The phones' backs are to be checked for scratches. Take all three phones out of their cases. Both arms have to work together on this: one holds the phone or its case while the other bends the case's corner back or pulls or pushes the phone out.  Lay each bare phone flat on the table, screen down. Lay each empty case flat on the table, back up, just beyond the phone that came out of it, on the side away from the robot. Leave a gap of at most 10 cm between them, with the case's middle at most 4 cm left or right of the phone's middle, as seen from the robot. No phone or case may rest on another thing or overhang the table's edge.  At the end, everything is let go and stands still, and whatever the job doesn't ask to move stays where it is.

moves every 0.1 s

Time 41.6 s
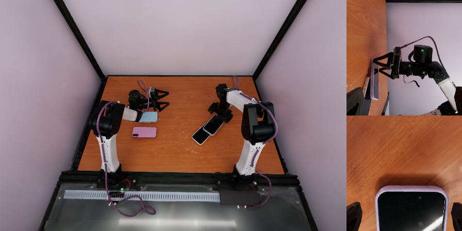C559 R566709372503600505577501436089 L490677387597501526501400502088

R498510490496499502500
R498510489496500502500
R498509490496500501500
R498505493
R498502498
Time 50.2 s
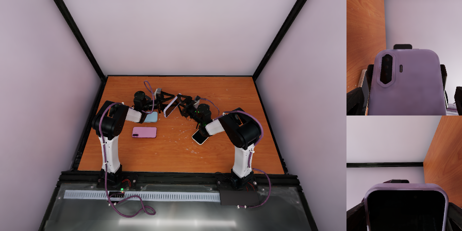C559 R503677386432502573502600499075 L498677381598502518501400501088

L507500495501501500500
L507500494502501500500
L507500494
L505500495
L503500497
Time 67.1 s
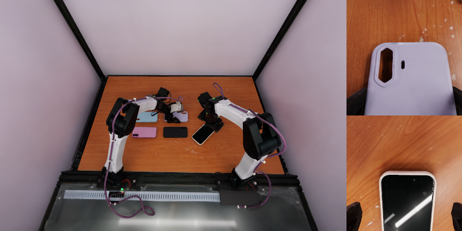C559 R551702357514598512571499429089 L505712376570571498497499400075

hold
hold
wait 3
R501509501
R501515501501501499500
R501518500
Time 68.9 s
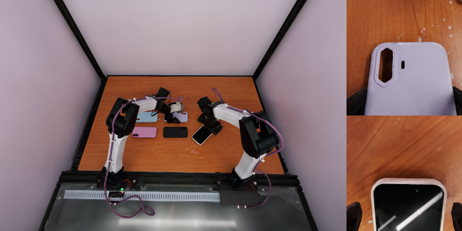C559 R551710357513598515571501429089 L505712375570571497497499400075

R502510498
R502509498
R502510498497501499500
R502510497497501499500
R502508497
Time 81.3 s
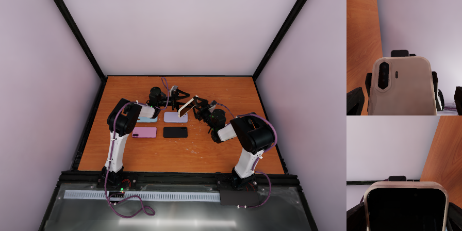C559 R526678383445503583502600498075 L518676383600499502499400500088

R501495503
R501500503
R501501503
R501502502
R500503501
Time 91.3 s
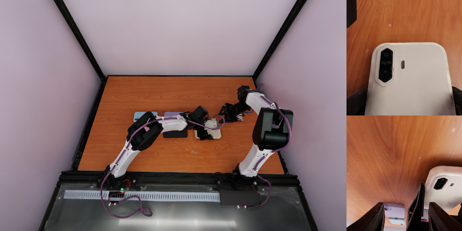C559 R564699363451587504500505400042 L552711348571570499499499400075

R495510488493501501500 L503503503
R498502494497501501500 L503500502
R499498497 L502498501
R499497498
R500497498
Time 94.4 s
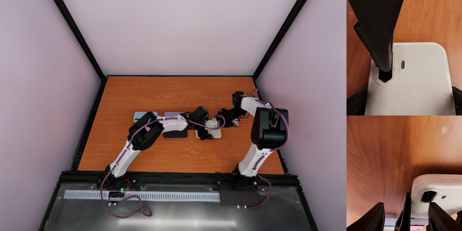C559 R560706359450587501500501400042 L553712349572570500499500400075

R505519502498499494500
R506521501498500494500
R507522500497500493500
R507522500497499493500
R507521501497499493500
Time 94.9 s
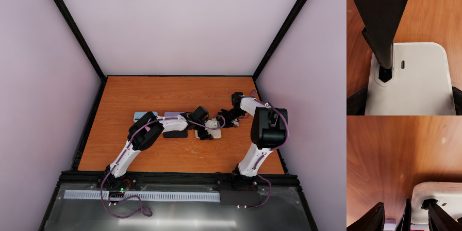C559 R561708359452588500500501400042 L553712348571570499499500400075

R506520501497499493500
R506518502498499494500
R506517502498500494500 L501498501
R506517502498500494500 L501498501
R506517502498500494500 L501498501
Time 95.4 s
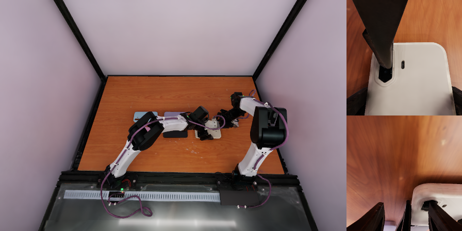C559 R561709359453588500501500400042 L553712348571571499499499400075

R506517502498500495500 L501498501
R506515502499499495500 L501498501
R505513501499499496500 L501499501
R505512500498499496500 L501498501
R505512500498499496500 L501499501
R505512500498499496500 L501498501
R505512500498499496500 L501499501
R505512500499499496500 L501498501
R505512500499500496500 L501499501
R505512500498499496500 L501499501
R505512500498499496500
R505512500498499496500
R505512500498499496500
R505512500499499496500
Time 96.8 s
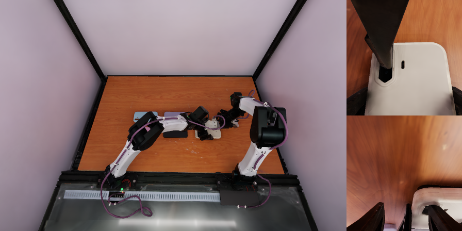C559 R561710359454589499500499400042 L553712348572570499499500400075

R505512500499499496500
R504511500499499497500 L498502499
R504511499498499497500 L498502499
R504511499498499497500 L498502499
R504511499498499497500 L498502499
R504511500498499497500 L498502499
R501507500499500500500 L498502499
R498503501500500502500 L498502499
R495500501500501504500 L498502499
R493496501500501506500 L499502500
R494492502500501506500 L500500500
R494487502501501506500 L500498501
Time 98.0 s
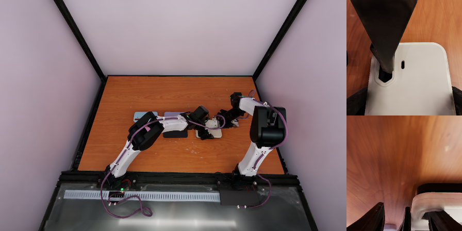C559 R561710360454589500500500400042 L554711349572569500499501400075

R500478502501501506500 L500495500
R506469502500501505500 L500491500
R513458502501500505500 L499486500
R518449503502500504500 L498483499
R516453500503497501500 L497480499498500503490
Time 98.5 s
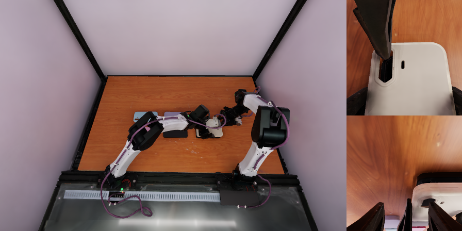C559 R565703361453588499498498400042 L555709349573568500499501400075

R512460497504494498500 L496476498498500502490
R510467495504491493500 L496473505
R513472494505489489500 L496473511
R515473496506488486540 L496476519499500502490
R515473497507487484540 L495481523
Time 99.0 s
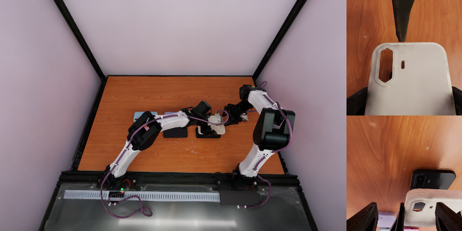C559 R570696360461592499506501400068 L557701352574567500498502400075

R514473497507486484533 L491493526498500504490
R515474496507486483508 L489505527497499506490
R517477493506486483505 L490513528497499506490
R517476494506486482500 L489522525495500507490
R518474496507486482500 L489528520494500508490
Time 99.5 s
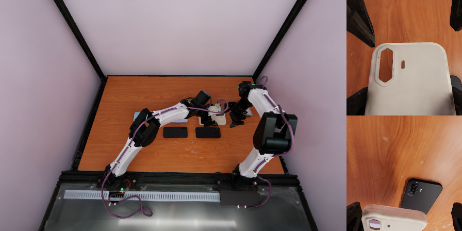C559 R575692359480598500521504402089 L558695362576565501497504400075

R517474496507486482500 L487531521495499509490
R516473494507486483500 L484534524495497510490
R517474495507486483500 L484532522495498509490
R518475495507486482500 L487529517496499508490
R518478494506486482500 L489528512496500507490
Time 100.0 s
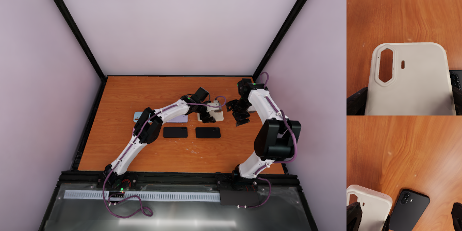C559 R580686358499600506536506407089 L557700371574567502499504400075

R519480492506486481500 L490528508495500507490
R519482491505487482500 L490528507495500507490
R515486493504490486500 L489525505495500507490
R514486496505490486500 L488525504495500506490
R513488497505490486500 L488524503495500506490
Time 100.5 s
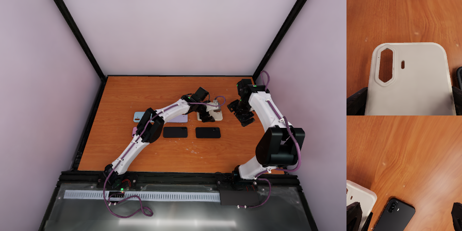C559 R585682355514599509547502412089 L557704374573568502498504400075

R512488497505491487500 L490522502495499506490
R512486500506491487500 L490523502495499506490
R512486501507491487500 L490525502495499506490
R510488502506492489500 L490523501495499506490
R507490502505494492500 L489524502495499506490
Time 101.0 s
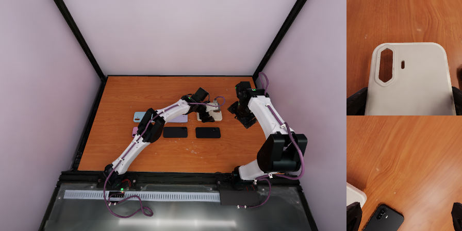C559 R587680353524596514555498416089 L557706374573569501498504400075

R506490505504497495500 L489524502495499506490
R505492504504498496500 L489522502496499505490
R504492504503498497500 L489520501496499505490
R503492503503498497500 L489518500496499505490
R502493503503498498500 L490518500496499505490
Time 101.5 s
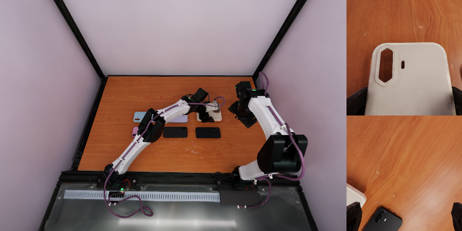C559 R588680354527595515556497417089 L557708375572569501498504400075

R502494503503499499500 L489518500496499505490
R501495502 L490518500496499505490
R500498501 L490518499496499505490
L491517498496500505490
L494512498497500504490
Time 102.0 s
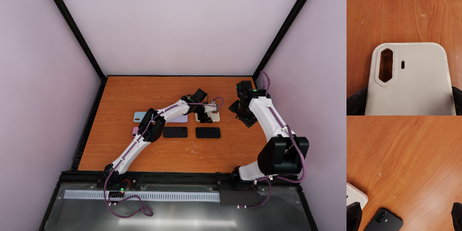C559 R588678354527595518557499418089 L555712375570572500499501400075

L497505498
L501498499
L501498499
L501498500
L501498500
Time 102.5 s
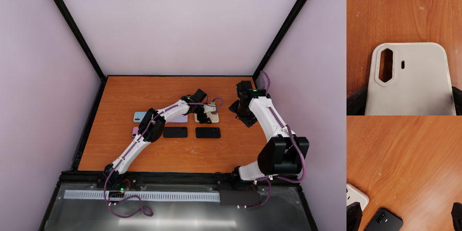C559 R588678354527595518557499418089 L554712375569573499499499400075

L502498500
L502498500
L502498501
L502498501
L502498501
hold
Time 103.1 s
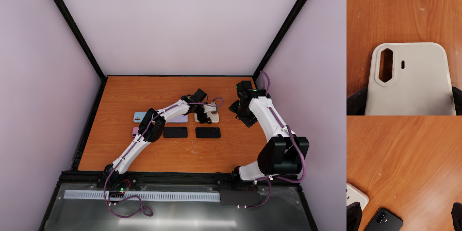C559 R588678354527595518557499418089 L554712375569573499499500400075

hold
hold
L500500501500500499515
L500500501500500500515
L500500500500500500514
hold
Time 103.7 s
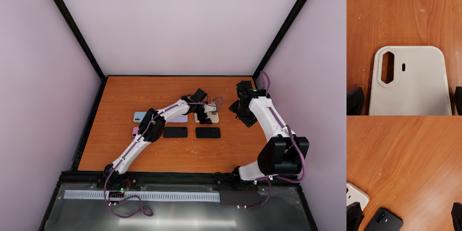C559 R588678354527595518557499418089 L554712375569572499499500400088

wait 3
L500495501
L501490502
L499479502
L497471500
L489462497
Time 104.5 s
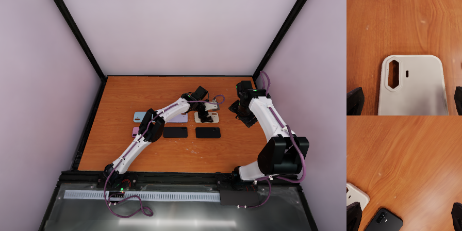C559 R588678354527595518557499418089 L555707376570572499499501400088

L482453497
L471443496
L463426498
L471428500503500496500
L468428498503501495500
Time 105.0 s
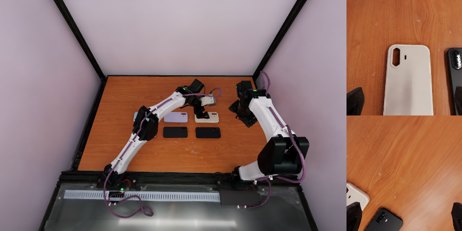C559 R588678354527595518557499418089 L546693376568574500501499400088

L465438494502502496500
L456449487499503499500
L450447488
L450442489
L451440488500503498500
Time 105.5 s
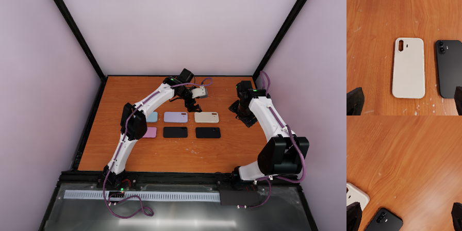C559 R588678354527595518557499418089 L532677377568573501502500400088

L457448486500503498500
L462458484499504499500
L469467484498504499500
L473472484498503499500
L478474485498503498500
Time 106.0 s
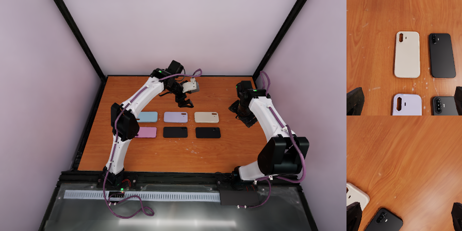C559 R588678354527595518557499418089 L520667376568574500501500400088

L481472487500503498500
L483472487500503497500
L485474488500503497500
L489475490501502497500
L492476490501502496500
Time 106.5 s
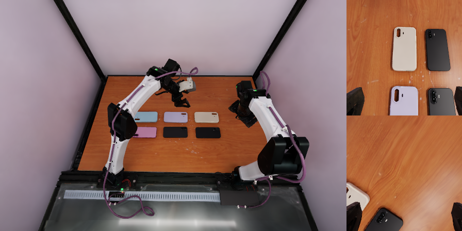C559 R588678354527595518557499418089 L516665375567575499501498400088

L495475490502502496500
L495475491502502496500
L495476491502502496500
L495477491502502496500
L496479493502502496500
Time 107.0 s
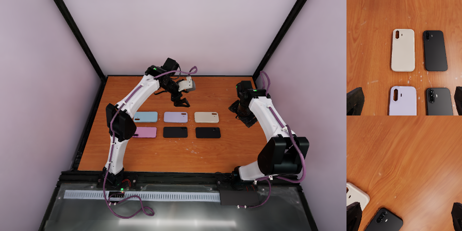C559 R588678354527595518557499418089 L516661373568573499499499400088

L497485495501501497500
L499496498
L500506500
L501509501
L501509502
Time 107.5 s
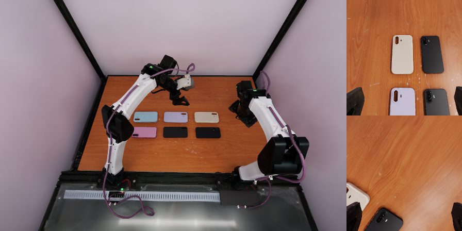C559 R588678354527595518557499418089 L515656372570571499499500400088

L501509502
L501509502
L501508502
L501508502
L501508502
L501507502
L500504501
hold
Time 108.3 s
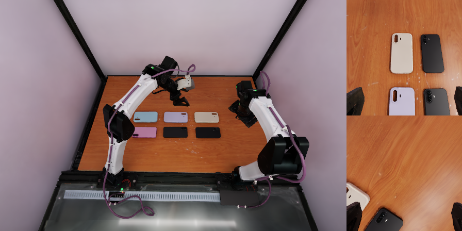C559 R588678354527595518557499418089 L515659372570572498499499400088

hold
hold
hold
hold
hold
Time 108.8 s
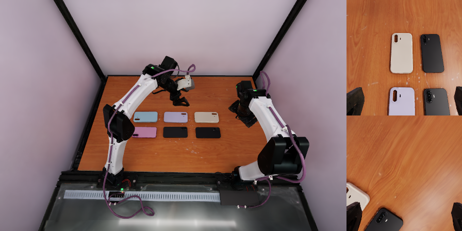C559 R588678354527595518557499418089 L515659372570572498499499400088

hold
hold
hold
hold
hold
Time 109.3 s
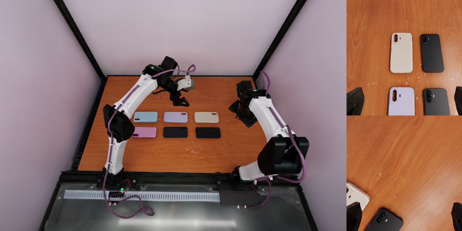C559 R588678354527595518557499418089 L515659372569572498499499400088

hold
hold
hold
hold
hold
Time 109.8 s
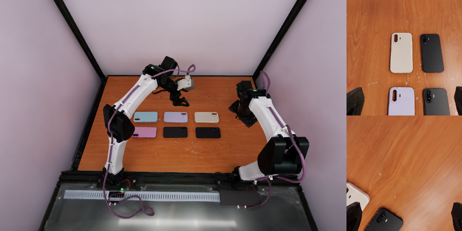C559 R588678354527595518557499418089 L515659372569572498499499400088

done
